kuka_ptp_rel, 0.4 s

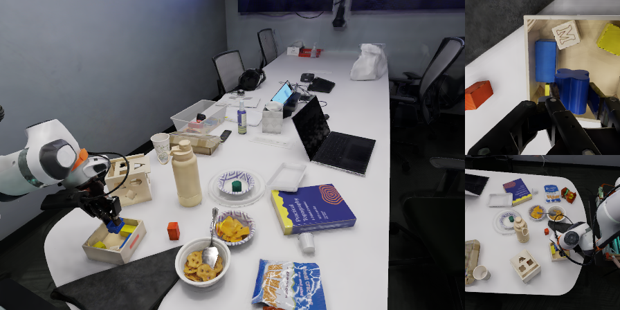R joints 69 29 -32 -146 5 167 22, 376 188 100, 8 -24 -97, -20 95 -25, 34. Camera 36 -407 677, 76 38 -53, 42 -91 -4

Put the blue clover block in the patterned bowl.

PTP_REL {A1 -0.68, A2 -0.15, A3 0.48, A4 0.25, A5 -0.11, A6 -0.34, A7 -0.25}
GRIP(0.3)
